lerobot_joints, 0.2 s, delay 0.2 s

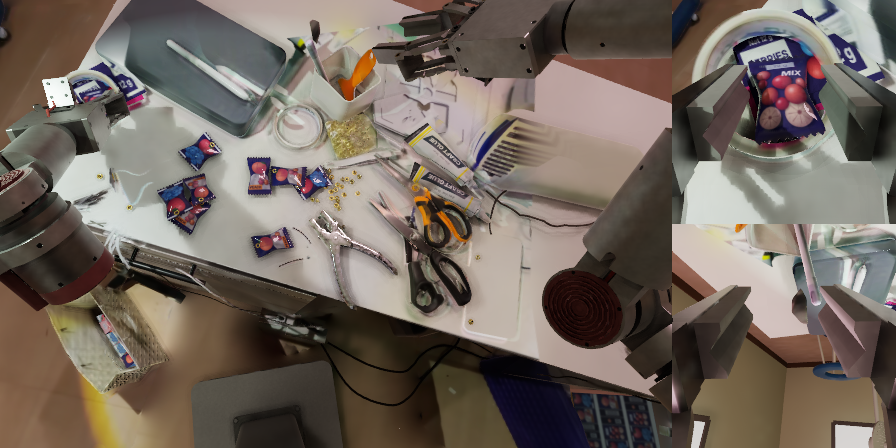R joints 152 -91 -62 -85 3 109 136, 584 -221 234, 55 36 -75, -64 76 -11, 39. L joints 35 98 -36 -44 2 68 -74, 647 194 35, 70 7 -71, 10 -99 1, 41. Camera 265 -27 640, 23 -19 -95, -15 -97 16
{"right_j1.pos": 152.4, "right_j2.pos": -91.2, "right_j3.pos": -62.4, "right_j4.pos": -84.5, "right_j5.pos": 2.7, "right_j6.pos": 108.8, "right_j7.pos": 135.9, "right_grip.pos": 47, "left_j1.pos": 35.4, "left_j2.pos": 98.3, "left_j3.pos": -36.4, "left_j4.pos": -44.5, "left_j5.pos": 2.4, "left_j6.pos": 67.6, "left_j7.pos": -74.2, "left_grip.pos": 50}

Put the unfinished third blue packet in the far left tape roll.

{"right_j1.pos": 152.1, "right_j2.pos": -91.3, "right_j3.pos": -62.4, "right_j4.pos": -84.6, "right_j5.pos": 2.8, "right_j6.pos": 108.6, "right_j7.pos": 135.9, "right_grip.pos": 48, "left_j1.pos": 35.4, "left_j2.pos": 98.1, "left_j3.pos": -36.6, "left_j4.pos": -45.8, "left_j5.pos": 2.3, "left_j6.pos": 68.8, "left_j7.pos": -73.8, "left_grip.pos": 49}
